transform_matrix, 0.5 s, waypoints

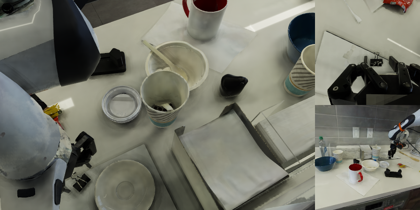R 639 -248 27, -1 1 -100, -8 100 1, 54. Camera 830 -216 543, -30 35 -89, 75 66 1
matrix: -0.997 -0.078 -0.012 0.639 -0.078 0.997 0.009 -0.248 0.011 0.010 -1.000 0.027; gripper: 0.054

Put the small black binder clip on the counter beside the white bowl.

matrix: -0.997 -0.077 -0.001 0.651 -0.077 0.997 0.003 -0.250 0.001 0.003 -1.000 0.019; gripper: 0.053
